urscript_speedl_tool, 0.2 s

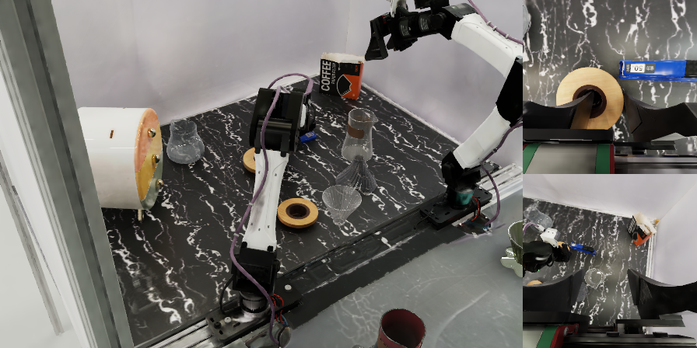R 311 626 1340, -60 47 65, 72 -3 69, 89. L 37 915 1261, -37 70 60, 86 2 51, 60. Camera 938, 0 62 79, 100 0 0

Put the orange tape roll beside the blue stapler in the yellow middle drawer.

speedl(in_tool([0.000, 0.000, 0.000, 0.00, 0.00, 0.00]), a=5) # right
rq_move(0) # right
speedl(in_tool([0.002, 0.000, -0.001, 0.01, 0.02, 0.01]), a=5) # left
rq_move(83) # left
